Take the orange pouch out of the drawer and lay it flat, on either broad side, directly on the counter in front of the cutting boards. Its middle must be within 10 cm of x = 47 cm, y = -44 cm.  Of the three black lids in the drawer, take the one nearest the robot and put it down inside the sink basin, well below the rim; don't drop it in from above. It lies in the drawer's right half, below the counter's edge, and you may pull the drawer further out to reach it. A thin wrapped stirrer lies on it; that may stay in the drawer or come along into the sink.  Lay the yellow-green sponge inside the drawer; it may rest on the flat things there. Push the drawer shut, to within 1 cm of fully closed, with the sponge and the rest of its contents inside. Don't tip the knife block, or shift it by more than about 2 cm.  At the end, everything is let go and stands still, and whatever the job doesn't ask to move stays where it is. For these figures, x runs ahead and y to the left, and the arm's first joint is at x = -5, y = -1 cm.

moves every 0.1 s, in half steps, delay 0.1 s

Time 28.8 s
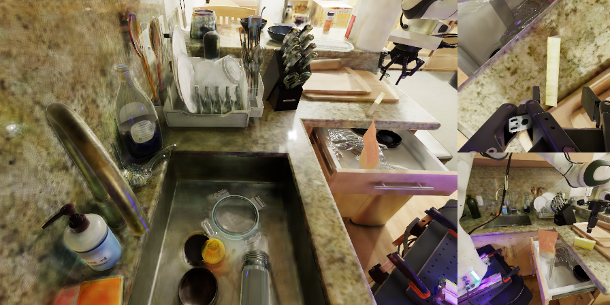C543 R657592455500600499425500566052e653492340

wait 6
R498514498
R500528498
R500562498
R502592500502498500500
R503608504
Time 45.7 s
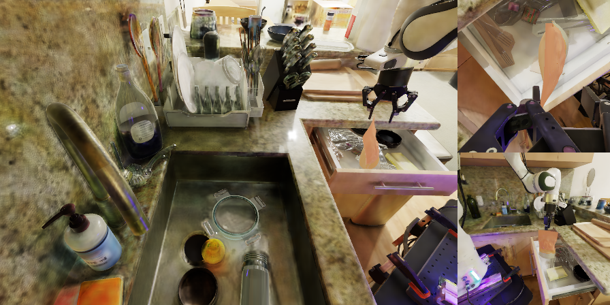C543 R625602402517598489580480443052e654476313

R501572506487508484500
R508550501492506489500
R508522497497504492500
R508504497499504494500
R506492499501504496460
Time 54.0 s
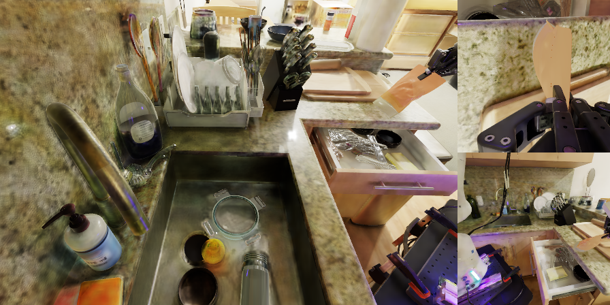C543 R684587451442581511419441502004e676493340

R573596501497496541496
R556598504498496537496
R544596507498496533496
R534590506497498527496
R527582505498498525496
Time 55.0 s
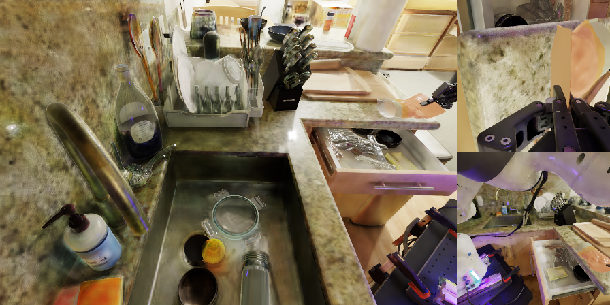C543 R700613451420559509440420501004e697520353

R501502496499500506531
R501502494497502507529
R501504492497502507519
R503506491497502505510
R503504493
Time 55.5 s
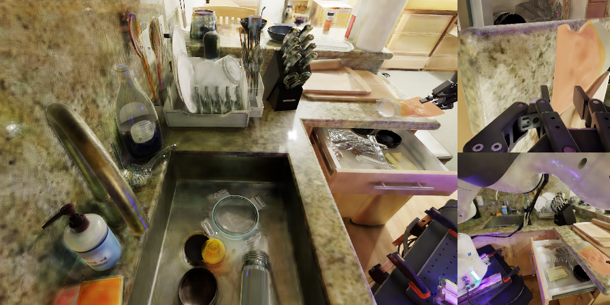C543 R700613451419558509442419500035e698521354

R499502496
hold
hold
hold
hold
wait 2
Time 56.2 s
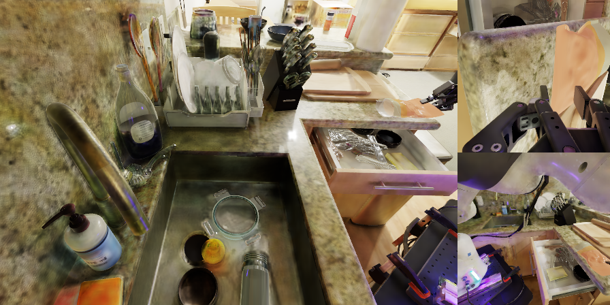C543 R701614451418557510443418501035e699522353

hold
hold
hold
R514492498
R526482495
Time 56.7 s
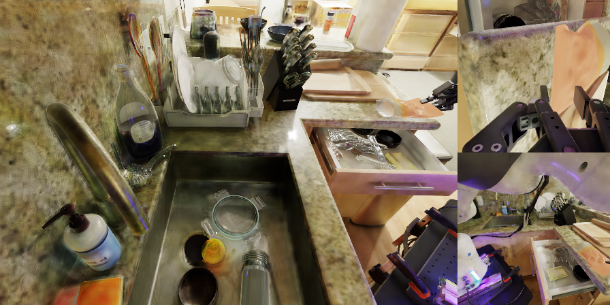C543 R701614451418557509443418502035e699522353

R543470490
R556460486
R541464470499500494500
R519470456498500490500
R478480431499498482500
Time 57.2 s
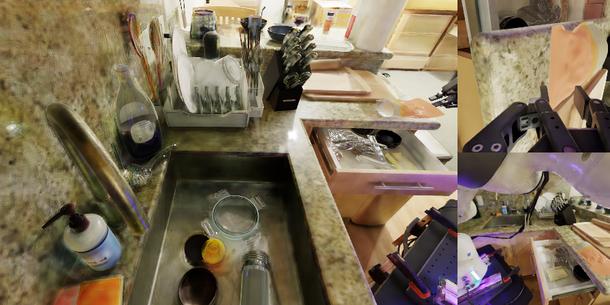C543 R707609449420559509441419502035e699520352

R443484406497498474500
R413488375500498464500
R392486346500498455500
R376484317502498451500
R364494282498498452500
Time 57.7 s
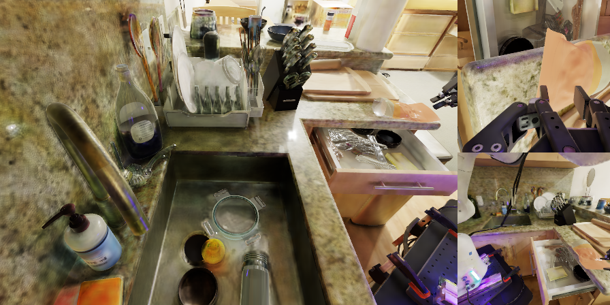C543 R699604440433574507426433502035e688501343

R356520245490500455500
R352550215483504458500
R352566203481504459500
R357568204483504458500
R364556221486504456500
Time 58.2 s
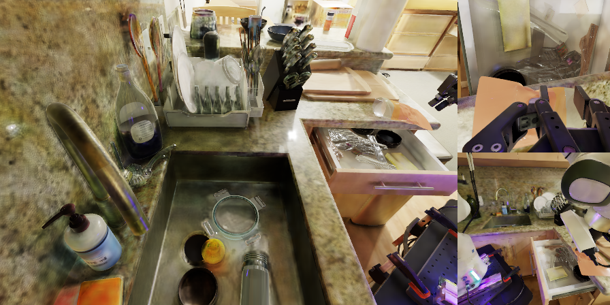C543 R677598414460591506408460500035e670476313

R375532254494502452500
R392518300502502453500
R406520334508502456500
R428552366510502464500
R446584392509500470500
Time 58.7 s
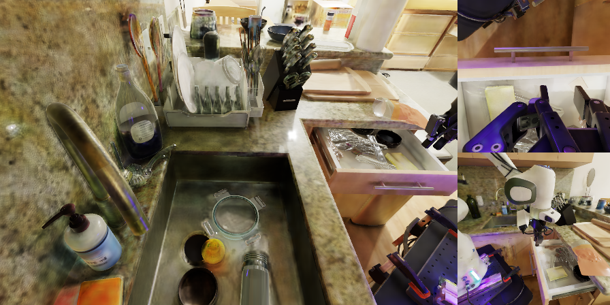C543 R653607374488599496401488502035e664471284

R471618426508500478500
R483640452506500487500
R494652477503502493500
R496660490
R498648498
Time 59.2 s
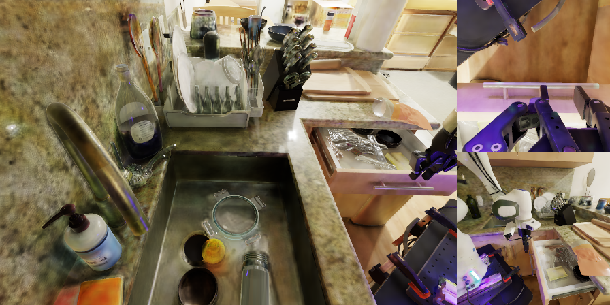C543 R647626361501600501400501501035e659472291

R498636502
R499606508497502505500
R500582510
R498552511
R498528511
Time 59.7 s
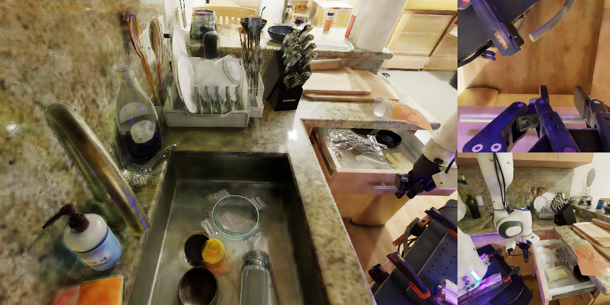C543 R647646360500600499400500502035e658479321

R500512510
R501504508
R503500508
R503500506
hold
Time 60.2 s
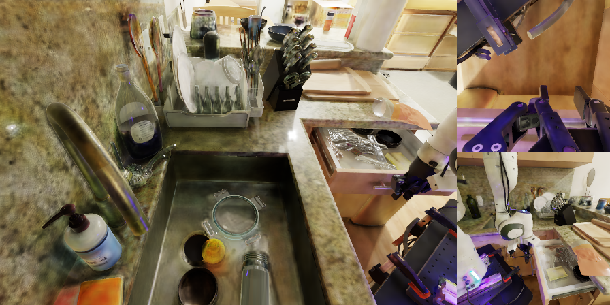C543 R646649361500600499400500502035e656481326

hold
hold
hold
hold
hold
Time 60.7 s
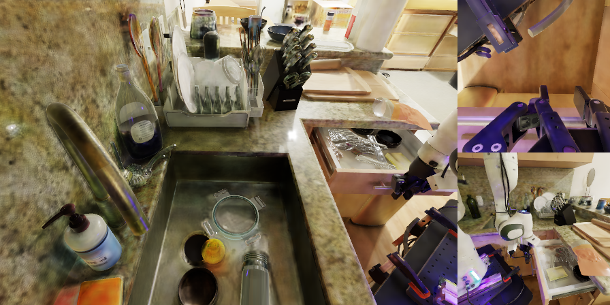C543 R647649362500600500400500502035e656482326

hold
R499500506
R498500513
R498500525504500499500
R500500535
R500502557508500499500
R499504577512500500500
R501506611516500499500
R501506644522502500500
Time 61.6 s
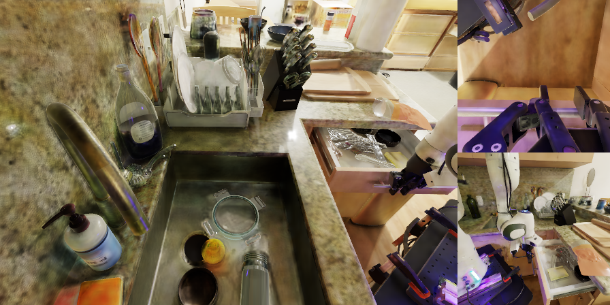C543 R647649367500600504400500502035e655483327

R501506668524500500500
R501508681526500499500
R502508684528500499500
R502508684528498499500
R501508681528498499500
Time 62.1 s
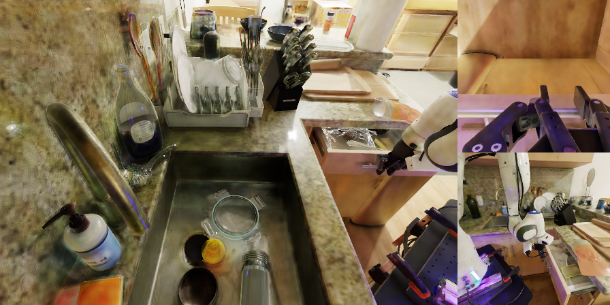C543 R647649392500599517400500503035e653488335

R503508678526498499500
R503508666526498499500
R503508656524498498500
R501508634520498499500
R502508613516498499500
